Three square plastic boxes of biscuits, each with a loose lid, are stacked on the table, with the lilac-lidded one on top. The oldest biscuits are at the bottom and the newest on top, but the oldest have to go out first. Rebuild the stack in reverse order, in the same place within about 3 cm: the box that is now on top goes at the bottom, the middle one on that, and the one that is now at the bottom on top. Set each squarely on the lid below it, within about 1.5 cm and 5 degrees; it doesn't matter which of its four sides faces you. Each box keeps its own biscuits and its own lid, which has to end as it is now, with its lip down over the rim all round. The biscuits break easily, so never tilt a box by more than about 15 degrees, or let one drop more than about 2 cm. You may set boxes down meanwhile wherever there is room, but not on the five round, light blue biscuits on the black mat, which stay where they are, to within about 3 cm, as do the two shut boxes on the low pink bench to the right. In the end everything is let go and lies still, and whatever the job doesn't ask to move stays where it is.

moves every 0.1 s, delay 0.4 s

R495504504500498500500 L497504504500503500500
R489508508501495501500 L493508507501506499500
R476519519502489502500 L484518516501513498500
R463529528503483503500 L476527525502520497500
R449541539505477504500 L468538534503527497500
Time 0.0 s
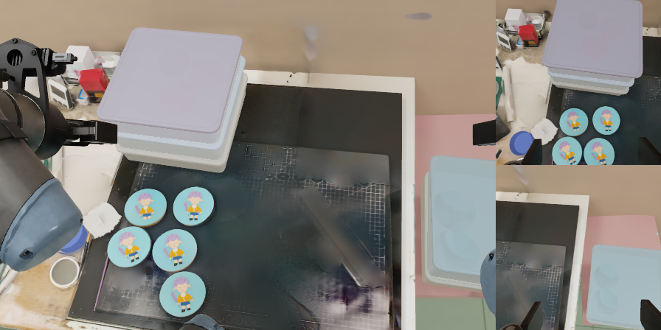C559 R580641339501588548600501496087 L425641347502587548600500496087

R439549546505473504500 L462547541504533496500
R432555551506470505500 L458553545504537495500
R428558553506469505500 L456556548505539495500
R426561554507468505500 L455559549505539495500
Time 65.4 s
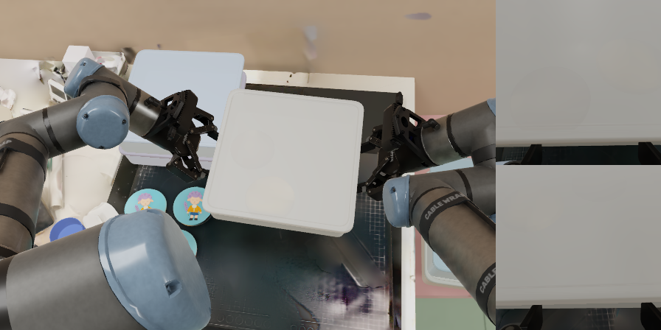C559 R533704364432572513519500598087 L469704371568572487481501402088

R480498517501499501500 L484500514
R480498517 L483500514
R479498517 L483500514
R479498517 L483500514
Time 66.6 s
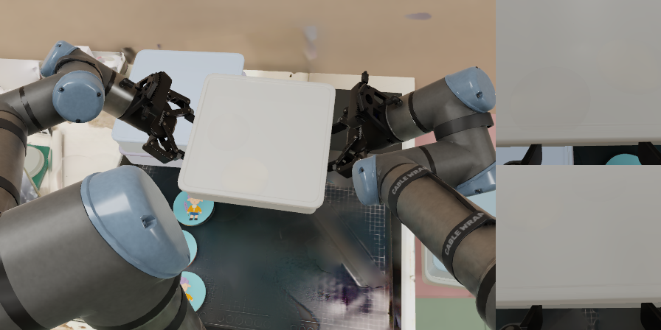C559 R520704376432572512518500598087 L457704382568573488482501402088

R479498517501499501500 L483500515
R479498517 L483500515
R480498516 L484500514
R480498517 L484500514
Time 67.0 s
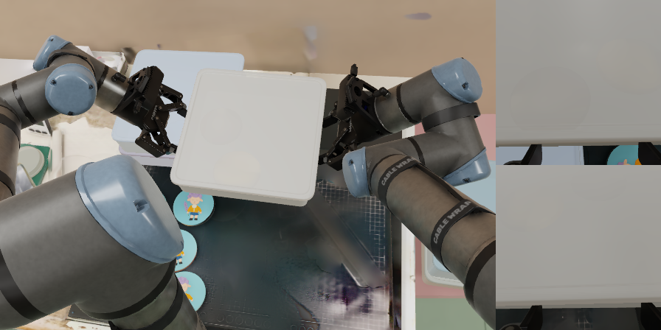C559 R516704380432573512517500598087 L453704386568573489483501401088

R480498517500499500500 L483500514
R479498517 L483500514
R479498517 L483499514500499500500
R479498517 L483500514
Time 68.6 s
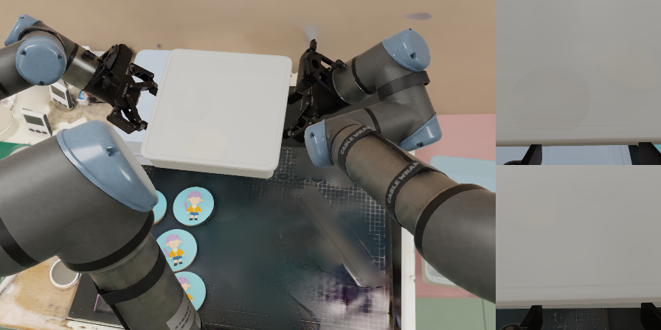C559 R499704396432573511516500599087 L436704401568573490484501401088

R479498516 L484500514500499500500
R479498517500499500500 L484500514
R478498517 L483500514
R478498517 L483500514
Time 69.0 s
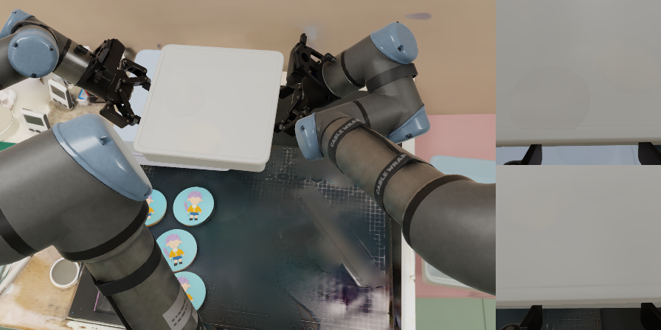C559 R495704400432572510515500599087 L431704405568572490484501401088

R478498517 L483500515
R478498517 L484500515
R479498516500499501500 L485500514
R480499515 L485500514
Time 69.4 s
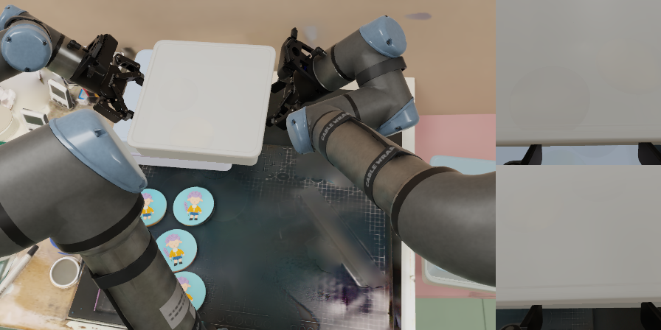C559 R491704404432573510515500599087 L427704409568573491485501401088

R479499515 L485500514
R479499516 L484500514
R479498516 L484500514499500499500
R478498516500498501500 L483500514
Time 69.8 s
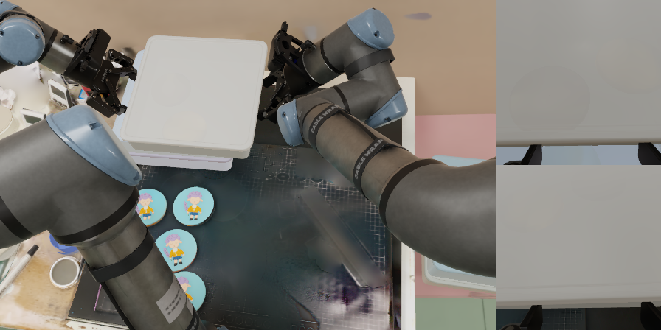C559 R486704408432573510515500599087 L423704413568573491486501401088

R479498516 L484500514
R479498516 L484500513
R480498515 L485500512
R484498512 L488500510
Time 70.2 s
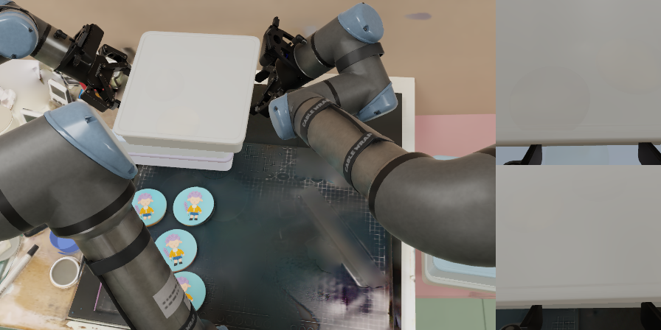C559 R482704412432572510514500599087 L419704417568573491486501401088

R485500510 L490501509
R486501509 L491502508500499500500
R486501509 L492502508
R487502508 L492503508
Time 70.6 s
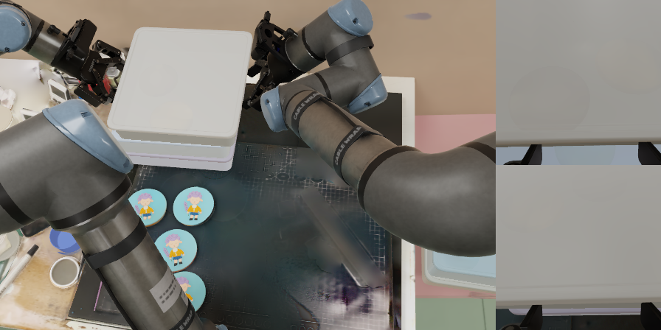C559 R478704416431572509513500599087 L415704420568572491486501401088

R488501508 L493503507
R489501507 L494502506
R490502506 L496503505
R492504504 L497504504
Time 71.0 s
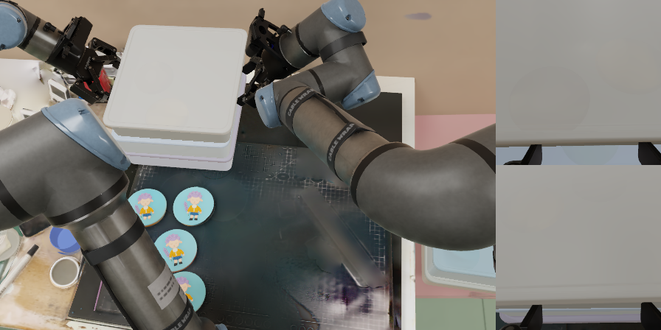C559 R476705419431572509513500599087 L412704422568573491487501401088

R493505503 L498506503
R494505502 L499506502
R494504502 L500506502
R495504501 L500506501
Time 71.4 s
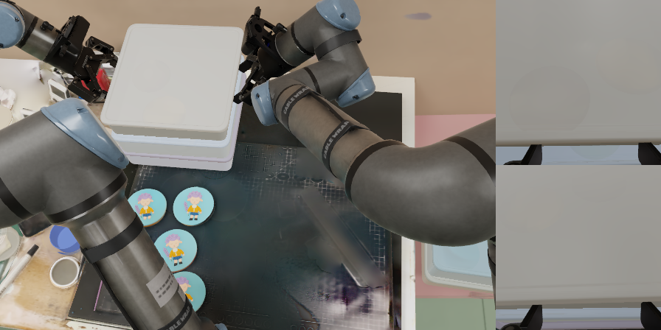C559 R474705420431572509513500599087 L410705424568573492487501401088

R495504501 L501505501
R496503500 L501505500
R496503500 L502505500
R496503500 L502505500
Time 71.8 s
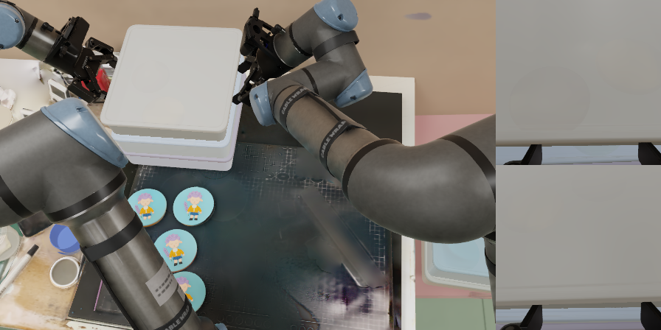C559 R473707421431572509513500599087 L410707424568573492487501401088

R497503500 L502505499
R497503499 L502505499
R497502499 L503504499
R497502499 L503504499
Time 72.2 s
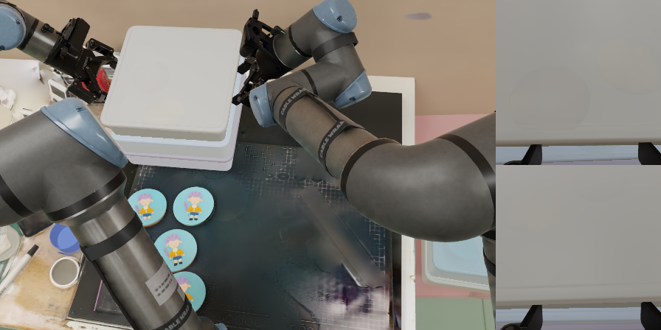C559 R473708421431572509513500599087 L410708425568573492487501401088

R497502499 L503504499
R497503499 L502504499
R497503499 L502504500
R497503499 L502503500
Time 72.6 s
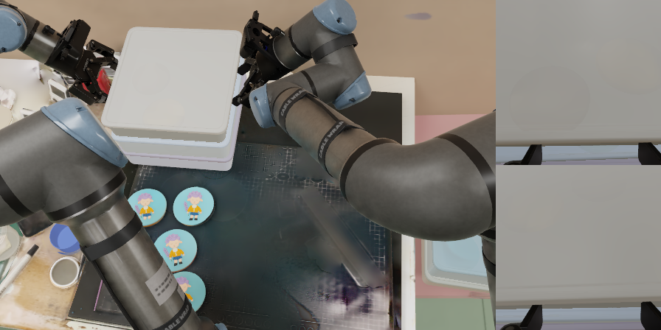C559 R473709421431572509513500599087 L410709425568573492487501401088

R497503499 L502503500
R497502499 L502503499
R497502499 L502502499
R497501499 L503502499
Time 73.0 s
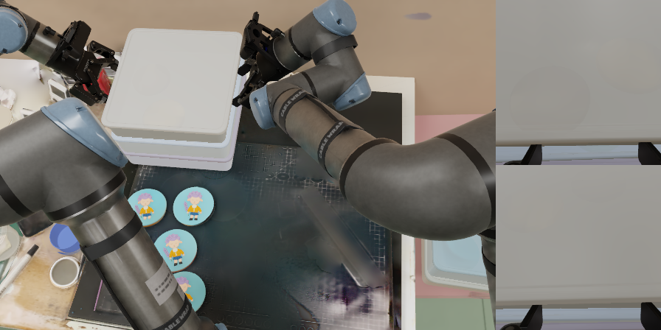C559 R473710421431572509513500599087 L410709425568573492487501401088

R497501499 L503501499
R497500499 L503500499
R497500499 L503500499
R497500499 L503500500
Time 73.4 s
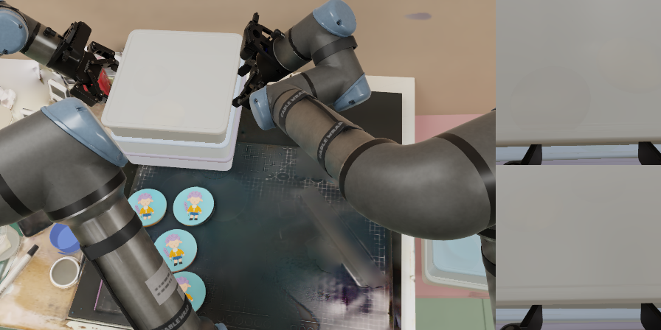C559 R473710421431572509513500599087 L410710425568573492487501401088

R497500499 L503500500
R497500499 L503500500
R497500499 L503500500
R497500499 L503500499
R497500499 L503499499
R497500499 L503500499
R505500498 L494497499
R514499497 L486494498
R532489490 L467483492
R549476483 L450474486
R552463476 L446464477
R549455470 L449456471
R538458472 L460460473
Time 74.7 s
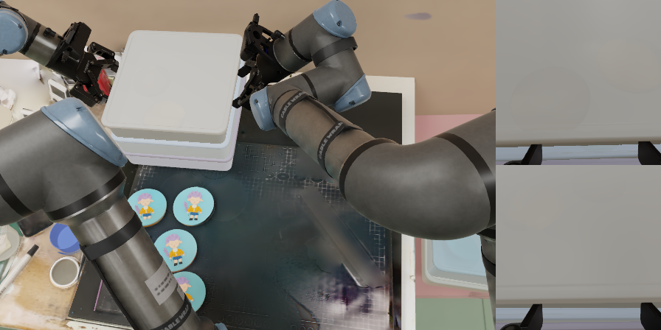C559 R474710420431572508513500599087 L408709424568572491487501401087

R528464475 L471463476
R518475483 L481473483
R511484489 L489483489
R506491494 L493490494
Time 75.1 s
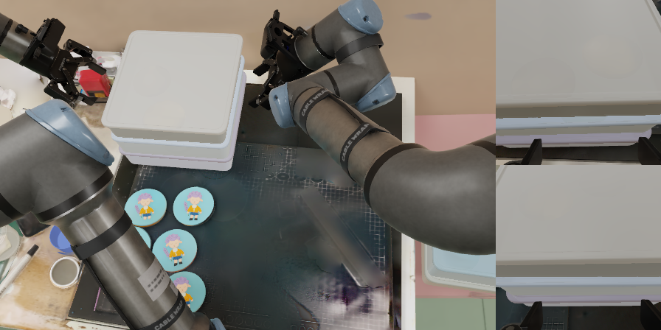C559 R486702414431572509513500599087 L396701419569572491487500401087

R504495497 L496494497
R502497499 L497496499
R502498499 L498496499
R501498500 L498497499
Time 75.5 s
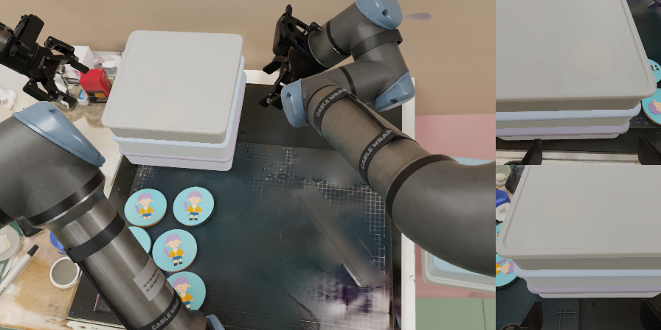C559 R490696410431572509513500599087 L392696416569572491487500401087

L499498500
hold
hold
hold
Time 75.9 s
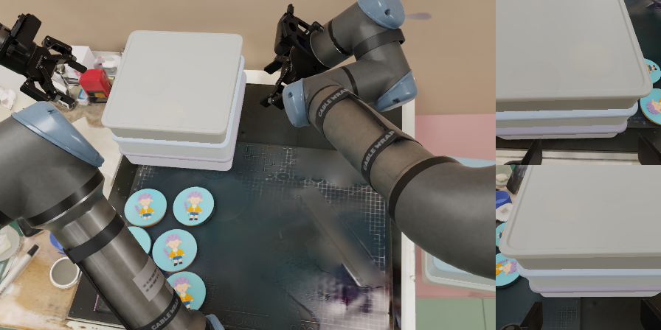C559 R490696410431572509513500599087 L391695416569572491487500401087

hold
hold
hold
hold
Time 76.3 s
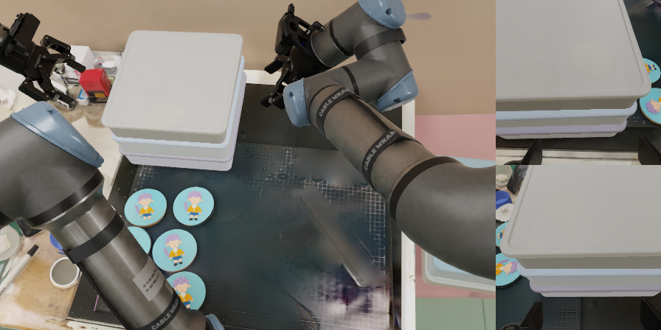C559 R490696410431572508513500599087 L391694416568572491487501401087

hold
hold
hold
hold
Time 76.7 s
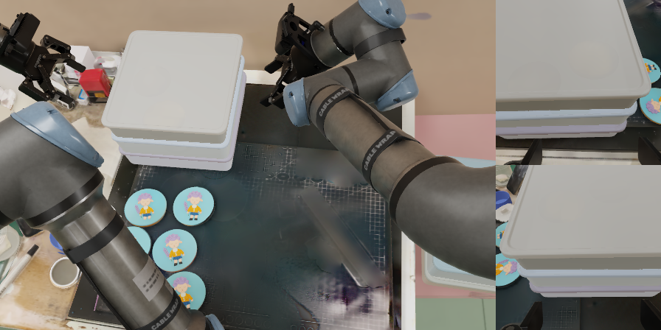C559 R490695410431572509513500599087 L391694416568572491487501401087

hold
hold
hold
hold
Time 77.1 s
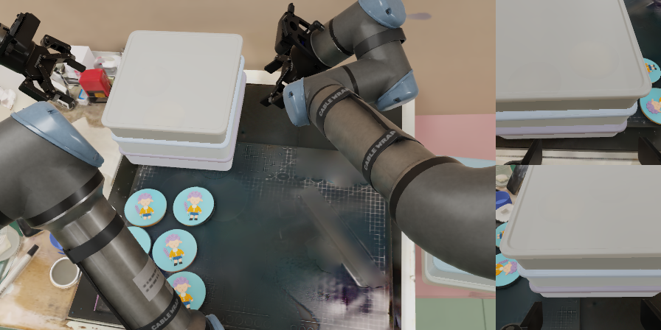C559 R490695410431572509513500599087 L391694416568572491487501401087

done
